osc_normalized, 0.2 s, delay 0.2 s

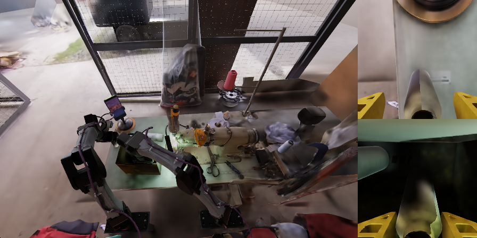R 265 146 476, 17 2 -99, -5 -100 -3, 36. L 432 397 440, 40 -1 -92, 0 -100 0, 62. Camera -59 -34 1196, 64 -1 -77, -3 -100 -2

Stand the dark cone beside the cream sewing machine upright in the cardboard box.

[0.000, -0.001, 0.004, -0.001, 0.000, 0.000, 1.00, 0.000, 0.000, 0.000, 0.000, 0.000, 0.000, -0.35]
